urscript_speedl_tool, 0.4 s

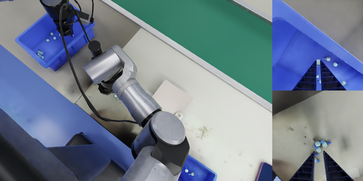R -84 749 226, -5 100 7, 84 0 54, 22. L -298 713 486, 1 100 1, -6 1 -100, 11. Camera 772, 0 96 28, 100 0 0

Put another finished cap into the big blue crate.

speedl(in_tool([0.000, 0.001, 0.020, 0.00, 0.00, 0.00]), a=5) # right
rq_move(204) # right
speedl(in_tool([0.000, 0.000, 0.065, 0.00, 0.00, 0.00]), a=5) # left
rq_move(240) # left
